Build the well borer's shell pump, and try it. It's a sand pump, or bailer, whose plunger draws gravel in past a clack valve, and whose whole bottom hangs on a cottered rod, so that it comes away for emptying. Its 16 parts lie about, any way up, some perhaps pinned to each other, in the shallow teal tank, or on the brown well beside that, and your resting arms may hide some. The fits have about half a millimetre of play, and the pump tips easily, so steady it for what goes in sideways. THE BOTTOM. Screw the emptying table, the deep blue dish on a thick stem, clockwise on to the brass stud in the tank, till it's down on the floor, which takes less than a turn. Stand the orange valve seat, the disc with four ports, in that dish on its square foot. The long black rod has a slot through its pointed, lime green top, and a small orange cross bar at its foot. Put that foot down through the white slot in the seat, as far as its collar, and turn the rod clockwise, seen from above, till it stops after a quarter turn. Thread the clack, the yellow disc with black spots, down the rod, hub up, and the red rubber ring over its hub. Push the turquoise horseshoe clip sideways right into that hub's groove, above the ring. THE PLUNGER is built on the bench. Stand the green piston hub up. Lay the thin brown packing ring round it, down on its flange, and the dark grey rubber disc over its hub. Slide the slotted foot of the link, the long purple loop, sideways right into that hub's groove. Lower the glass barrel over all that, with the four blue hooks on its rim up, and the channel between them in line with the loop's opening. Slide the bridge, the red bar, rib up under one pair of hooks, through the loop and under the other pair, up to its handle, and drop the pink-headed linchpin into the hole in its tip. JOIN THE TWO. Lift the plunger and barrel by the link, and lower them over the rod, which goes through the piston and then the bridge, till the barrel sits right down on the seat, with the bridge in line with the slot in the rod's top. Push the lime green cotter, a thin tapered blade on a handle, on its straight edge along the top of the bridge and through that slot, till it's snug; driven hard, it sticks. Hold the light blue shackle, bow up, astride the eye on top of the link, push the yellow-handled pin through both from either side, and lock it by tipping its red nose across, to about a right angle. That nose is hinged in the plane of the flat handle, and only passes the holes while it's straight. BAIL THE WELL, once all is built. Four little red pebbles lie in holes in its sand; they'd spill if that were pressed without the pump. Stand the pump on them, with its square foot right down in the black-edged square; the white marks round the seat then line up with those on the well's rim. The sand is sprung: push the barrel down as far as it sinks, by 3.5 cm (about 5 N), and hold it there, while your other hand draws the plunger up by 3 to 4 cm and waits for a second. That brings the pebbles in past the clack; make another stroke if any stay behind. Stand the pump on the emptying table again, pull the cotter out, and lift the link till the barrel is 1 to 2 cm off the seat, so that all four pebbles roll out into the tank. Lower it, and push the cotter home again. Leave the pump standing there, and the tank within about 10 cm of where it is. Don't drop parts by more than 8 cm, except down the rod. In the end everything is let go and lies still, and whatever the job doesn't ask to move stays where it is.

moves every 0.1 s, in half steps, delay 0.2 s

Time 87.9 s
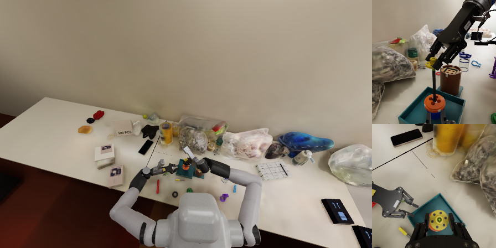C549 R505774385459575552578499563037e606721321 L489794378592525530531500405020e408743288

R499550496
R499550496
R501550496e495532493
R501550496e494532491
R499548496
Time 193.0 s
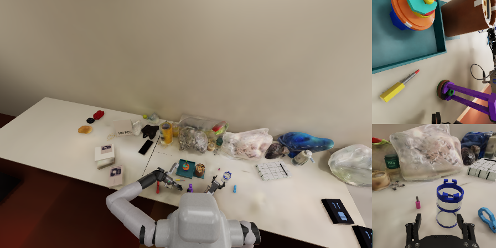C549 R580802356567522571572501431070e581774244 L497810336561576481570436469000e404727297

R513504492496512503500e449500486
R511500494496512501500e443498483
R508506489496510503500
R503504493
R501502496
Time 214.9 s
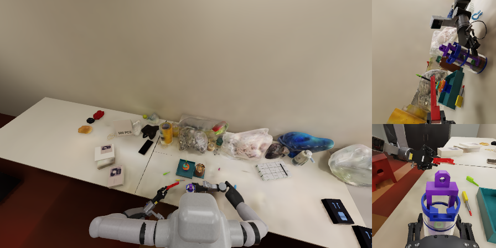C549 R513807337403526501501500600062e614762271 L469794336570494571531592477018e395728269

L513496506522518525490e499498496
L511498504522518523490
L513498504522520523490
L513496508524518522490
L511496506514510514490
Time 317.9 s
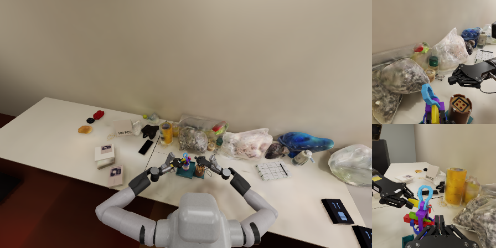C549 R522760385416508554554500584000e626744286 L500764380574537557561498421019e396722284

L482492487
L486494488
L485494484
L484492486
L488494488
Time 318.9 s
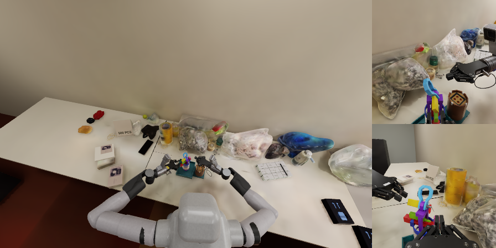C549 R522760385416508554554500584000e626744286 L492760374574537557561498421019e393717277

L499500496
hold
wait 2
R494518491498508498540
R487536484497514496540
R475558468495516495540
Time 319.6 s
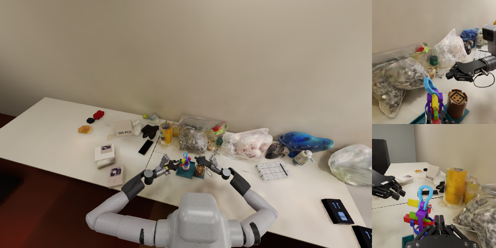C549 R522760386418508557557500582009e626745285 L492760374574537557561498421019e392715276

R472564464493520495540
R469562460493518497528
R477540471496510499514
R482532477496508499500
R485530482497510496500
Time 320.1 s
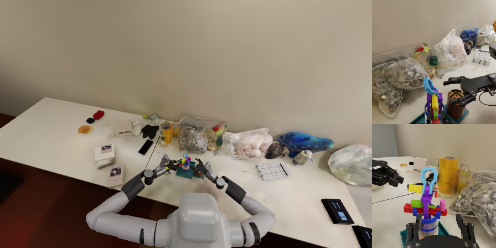C549 R518773379428513569569500572070e624750281 L492760374574537557561498421019e392716276

R480532479496508499500
R485526482496506499500
R488522486498506498500
R488518488e486518488
R488516488498502500500
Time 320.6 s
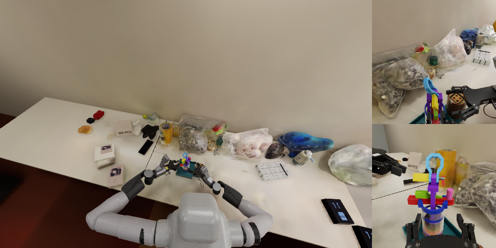C549 R516779377435516574575499566070e621754278 L492760374574537557561498421019e392716276

R493516493498506498500
R495514493500506498500
R490512489
R493508493
R495506497
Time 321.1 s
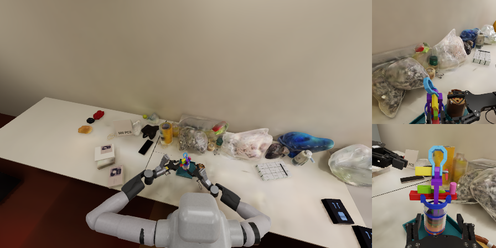C549 R514782375438517577578499563070e619756277 L492760374574537557561498421019e392716276

R498504498
R498504498
R498502498
R498502498
R498502498
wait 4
R484504517
R471508533498500498500
R464504542
R466500542
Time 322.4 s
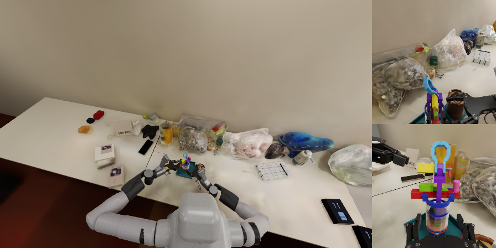C549 R511784377438518576578499563070e616758278 L492760374574537557561498421019e392716276

R480500526
R485500519
R485502519
R486500516
R488500514
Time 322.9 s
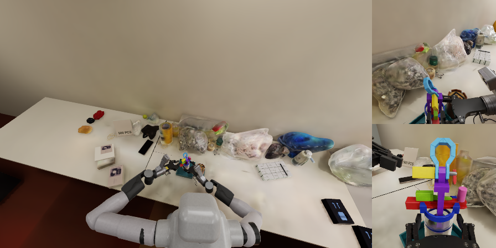C549 R506785384438518576578500563070e610761283 L492760374574537557561498421019e392716276

R493500509500500500482
R497498505500500500482
R500498502500500500489
R500498502500500500491
R500498502500500500491
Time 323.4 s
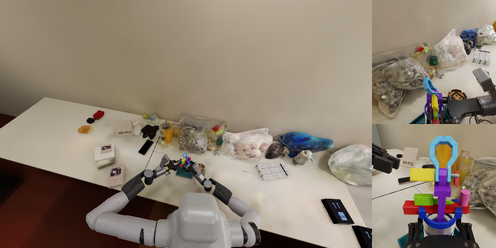C549 R504786385438518576578500563062e608762285 L492760374574537557561498421019e392716276

R500498502500500500491
R500492502
R500486500
R500472500
R500460502
R498462502
R501470506505500503490
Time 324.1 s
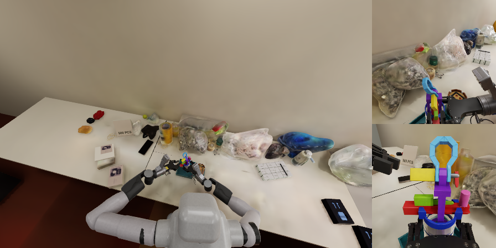C549 R504784385438521576577500563062e608761285 L492760374574537557561498421019e392716276

R501482506
R501482504
R501482504
R501482504
R499486504
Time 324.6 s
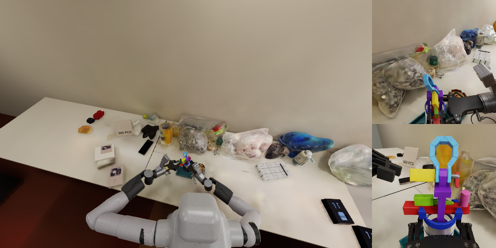C549 R504782385438520576577500563062e609761286 L492760373574537557561498421019e392716276

R498492502
R500496500
hold
hold
hold
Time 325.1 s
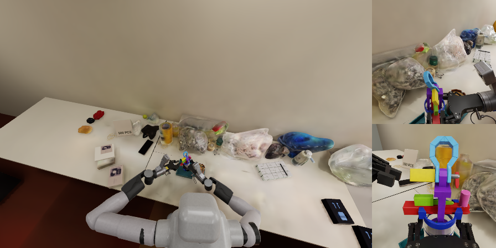C549 R504781386438518576577500563062e609761286 L492760373574537557561498421019e392716275

hold
L505514483497502494500
L509530466492502489500
R508490497500496500490 L513550455490500487500
R515480494500492502490 L517556453490500487500
R521472495502490502490 L520560450490502487500
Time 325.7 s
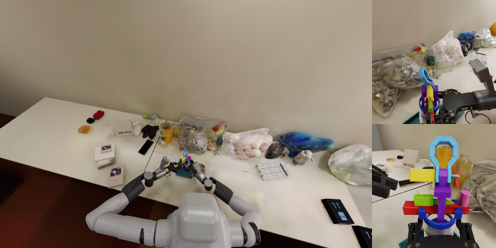C549 R504780385437518575576500564062e610760285 L494764369576533555561492421019e392716275

R516482497 L513538469495502493500
R523470494502490500490 L515542477495502497500
R530458487500484500490 L522550476499502496500
R545444491504482499490 L529564467497502494500
R530466497504490499490 L517542479
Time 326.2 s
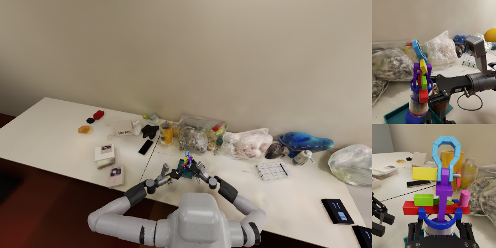C549 R509773382429517568569500572062e617755284 L499775360580530552558485420019e394721275

R531476501502490500490 L519542483500502498500
R533476493500480500490 L528550485
R549468500502480498490 L537566478500502498500
R535480506502490498490 L522542486
R534488507502490498490 L527542490504504501500
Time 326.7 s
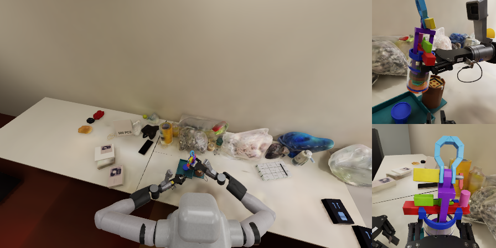C549 R517765379418516555556499583062e625747284 L506788355582527551556484419019e397729278

R534492499498482498490 L537548492511506504500
R547490505500482498490 L546558484509506505500e534556509
R534492509500490500490 L527536492e520538501
R532502509498490498490 L528536496507502503500
R531504501498484498490 L536540498511504506500
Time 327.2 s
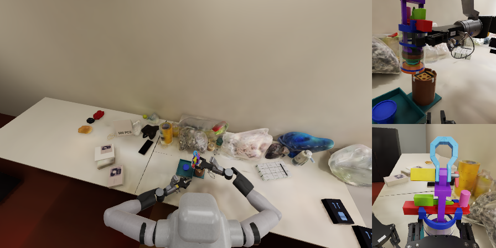C549 R525763378412517543544498590062e629741284 L515798351583526549553490416019e403740281

R535504506498488498490 L541544493509506505500
R529504505498490500490e497502505 L532536497509504505500
R519502505e496504503 L516524499505502503500
R519506507498494500490 L506510499
R522510500496488499490
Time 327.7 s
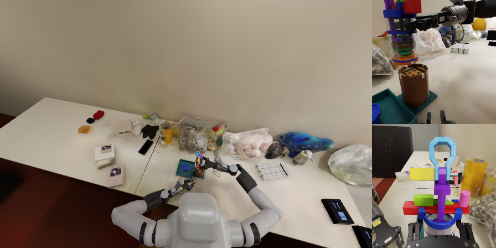C549 R531763377407519532533498595062e629740286 L523806351584525548550500413019e409746283

R523510504498492498490
R517506505498494500490
R509510503
R503514506
R500516502
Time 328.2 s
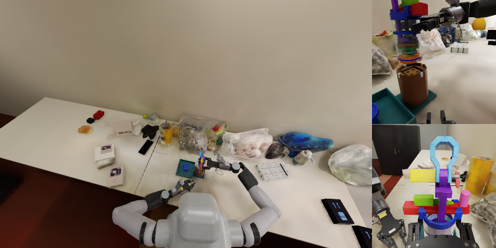C549 R535766377405520524525499597062e628740287 L523807351584525548550500413019e409747284

R500518502
R502514502
R502508502
R500504500
R500504500
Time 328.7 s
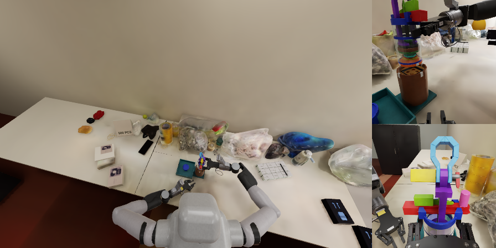C549 R535768377405520524525499597062e628741288 L523807351584525548550500413019e409747284

hold
hold
hold
hold
hold
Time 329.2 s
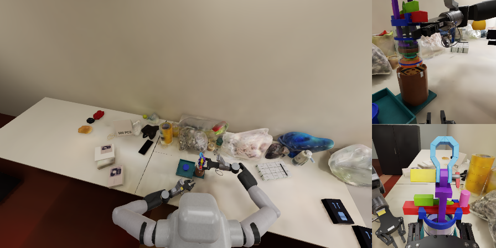C549 R535768377405520524525500597062e628741288 L523807351584525548550500413019e409747284

hold
R500506500
R500510500500498498490
R500512500
R500508500
R500506500
R500508500
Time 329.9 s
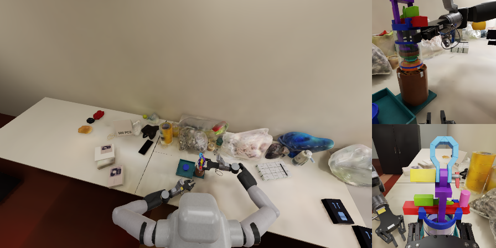C549 R535771377405521524525500597062e627741288 L523807351584525548550500413019e409747284

R500512500
R500514498
R500512498
R500510498
R500510498
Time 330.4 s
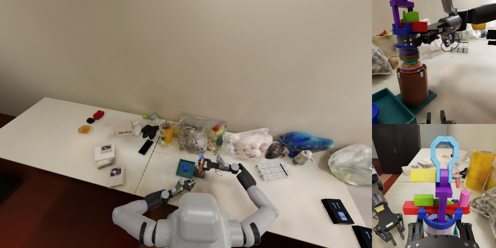C549 R535773377405520524525500597062e626742289 L523807351584525548550500413019e409747284

R500512498
R500516498
R502518498499500496490
R502518498
R502514498
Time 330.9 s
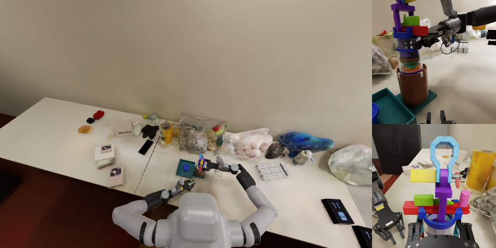C549 R535775377405520524524500597062e626743289 L523807351584525548550500413019e409747284

R504512499
R504510499
R502510500
R502510498
R504508497
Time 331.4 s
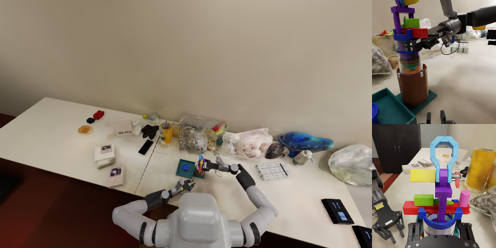C549 R535776377405521524524500597062e626743289 L523807351584525548550500413019e409747284

R504506499
R502506500
R502506500
R502504500
hold
R500512500
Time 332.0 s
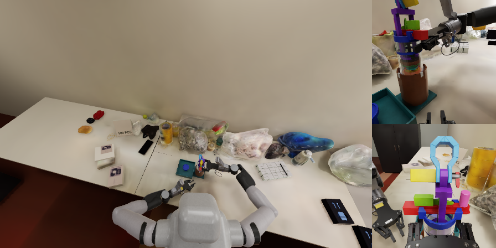C549 R535776377405521524524500597062e625743289 L523807351584525548550500413019e409747284

R500522500
R500518500
R500514500
R500514500
R500518500
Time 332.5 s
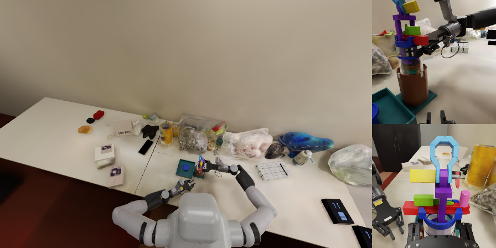C549 R535779377405521524524500597062e625744289 L523807351584525548550500413019e409747284

R500516500
R500516500
R500516500
R500510500
R500504500
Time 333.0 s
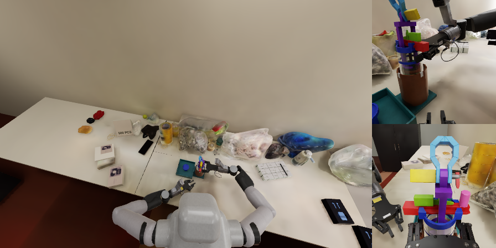C549 R535783377405521524524500597062e624745289 L523807351584525548550500413019e409747284

hold
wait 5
L497486507501506504517
L496472515501512508517
L495450531502520512511
L496436539503526516500
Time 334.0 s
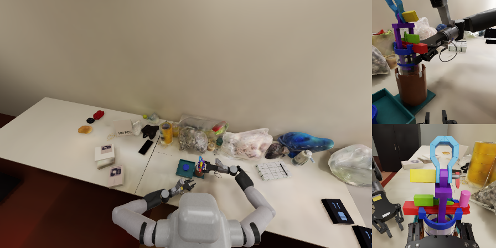C549 R535783377405521524524500597062e623745289 L522805351585528544546501411034e408744286

L497424547503526518500
L501424546501526518500
L505426546503528518500
L506426548503528518500
L506428548501526518500
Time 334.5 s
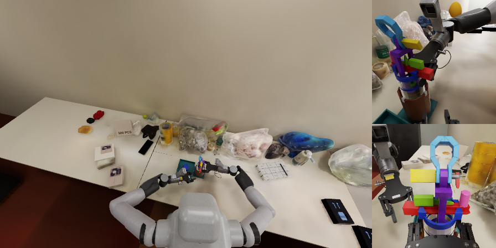C549 R535783377405521524524500597062e623745289 L523790359588543521521505402035e407735295

L506428548501526518500
L505428546501526518500
L506428548503526520500e545466564
L506430548503526520500e553462564
L509428545501526516500
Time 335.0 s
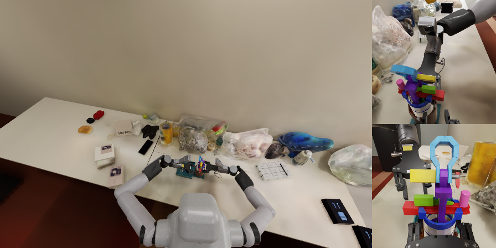C549 R535783377405521524524500597062e623745289 L523774368581559497494504400035e416725311

L514430550497526519500
L521434555495526521500
L518458538500514512500
L509484519
L496504503
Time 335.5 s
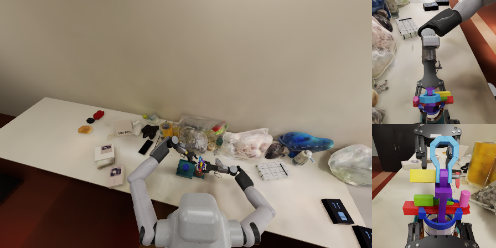C549 R535783377405521524524500597062e623745289 L527759379569570479472499404035e431715325

hold
hold
L515518495500496500500
L533534493502494500500
L534536484
L530528485
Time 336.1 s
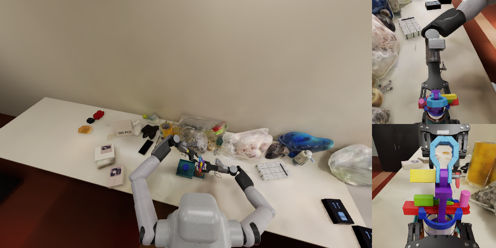C549 R535783377405521524524500597062e623745289 L530762379569570483475501403035e433714326

L521520491e507494503
L517516493e505488503
L506508499500500500478
L502502500500498500478
L500500500500498500486
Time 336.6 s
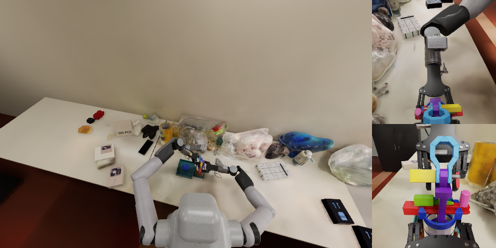C549 R535783377405521524524500597062e623745289 L535767377569570482475500403028e435715327

L500500498500500500492
L500500498500500500492
L500500498500500500492
L499496496
L499490496
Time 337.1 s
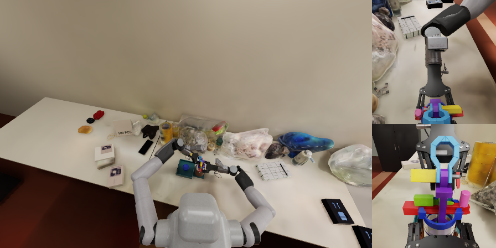C549 R535783377405521524524500597062e623745289 L535767377569570483475500403022e435715327

L500480498
L500470500
L500466500e496470503
L500466500e496468503
L500470500
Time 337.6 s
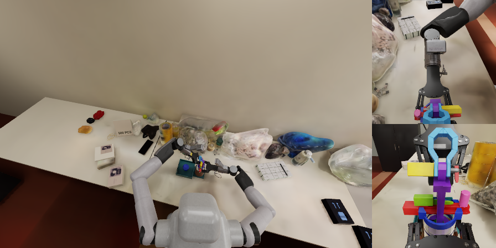C549 R535783377405521524524500597062e623745289 L534763376570570482476500403022e434713327

L500470500
L500480500
L502488502
L502494500
L502494500
